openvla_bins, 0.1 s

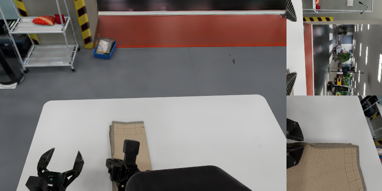R -125 270 934, -35 -3 93, 92 17 35, 9. L -288 193 868, 13 -74 66, 99 8 -10, 95. Camera 934, 0 -66 -75

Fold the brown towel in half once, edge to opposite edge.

127 128 128 128 128 128 0 128 128 128 128 128 128 255
